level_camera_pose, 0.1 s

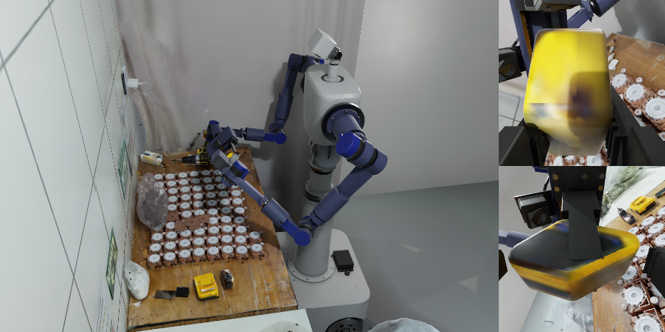R -99 1059 1618, 26 4 -96, -73 67 -17, 80. L -95 1065 1602, -4 29 96, 69 70 -18, 23. Camera 1291, 0 56 83, 100 0 0
R475765654526504404427567483080 L476766650496529596569570482023

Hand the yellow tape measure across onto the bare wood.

R474764658526504403427567483080 L476766650496529596569570482000
